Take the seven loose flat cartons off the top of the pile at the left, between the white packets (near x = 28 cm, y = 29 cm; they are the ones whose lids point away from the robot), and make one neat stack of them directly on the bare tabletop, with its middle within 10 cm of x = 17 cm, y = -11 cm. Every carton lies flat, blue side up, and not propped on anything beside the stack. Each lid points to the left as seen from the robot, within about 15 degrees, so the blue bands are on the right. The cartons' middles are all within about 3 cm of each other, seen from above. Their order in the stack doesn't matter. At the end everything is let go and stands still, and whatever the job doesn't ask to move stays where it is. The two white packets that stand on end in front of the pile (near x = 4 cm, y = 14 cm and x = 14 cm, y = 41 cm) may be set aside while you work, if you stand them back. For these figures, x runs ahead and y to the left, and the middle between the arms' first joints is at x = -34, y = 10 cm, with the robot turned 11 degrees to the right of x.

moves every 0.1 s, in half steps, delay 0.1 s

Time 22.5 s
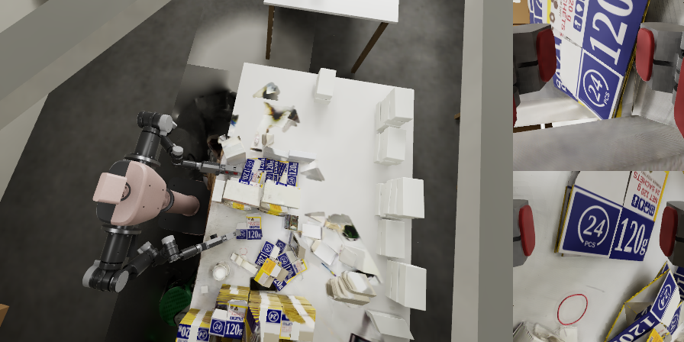C577 R471867228563574524569432525100e363833195 L478865334594535495465594501066e349833390

hold
hold
L500506500
L501510499
L503518500
L506524500
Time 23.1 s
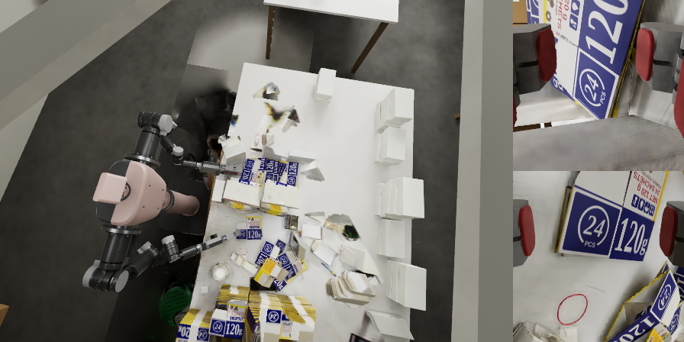C577 R471867228563574524569432525100e363833195 L478866334594535496465594501066e349833390

L511524500
L517522499
L525514499e502502486
L533506500e505502483
L534504502
